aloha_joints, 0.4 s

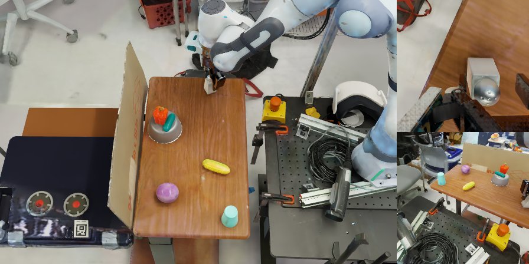R joints -28 26 4 -117 -3 143 -52, 541 -248 55, -2 0 -100, -50 87 1, 57. Camera 517 695 1250, 4 -52 -85, -100 -8 0
[-0.491, 0.462, 0.062, -2.039, -0.060, 2.489, -0.911, 0.65]

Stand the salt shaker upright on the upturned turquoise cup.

[-0.488, 0.491, 0.057, -2.019, -0.067, 2.505, -0.909, 0.60]
